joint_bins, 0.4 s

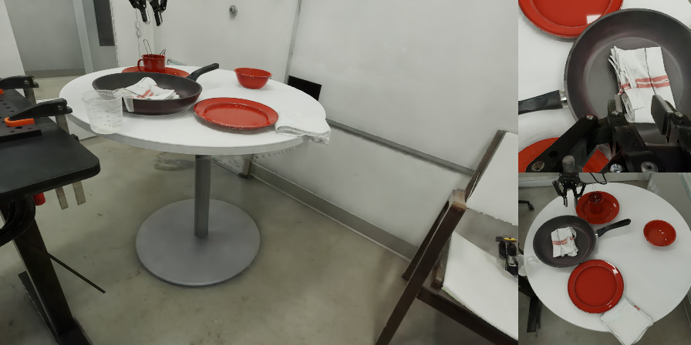R joints 23 24 -2 -108 -26 114 -51, 553 111 227, -9 -48 -87, -100 7 7, 33. Camera 26 -760 307, 69 51 -51, 65 -75 13

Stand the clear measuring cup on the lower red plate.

98 81 107 57 168 177 124 92
